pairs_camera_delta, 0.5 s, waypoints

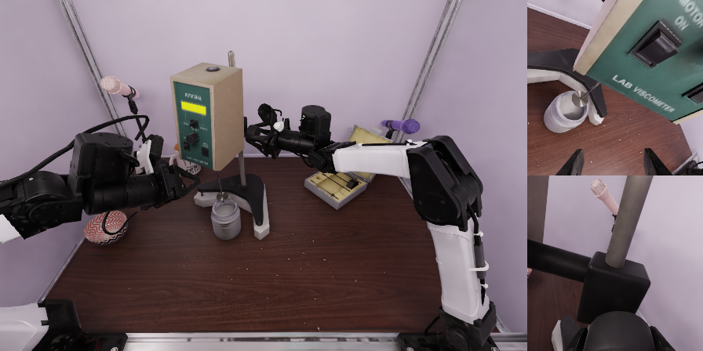R -30 -121 707, -90 -24 36, 39 -79 47, 47. L -165 19 538, 57 -8 82, 77 -30 -57, 47. Camera 641, 0 -77 -63

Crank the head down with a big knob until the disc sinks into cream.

R: position x=-1 y=+3 z=+1 rotation rx=+25.7 ry=+6.4 rz=-9.7 grip=-4 | L: rotation rx=+0.1 ry=-0.1 rz=+0.1 grip=-1
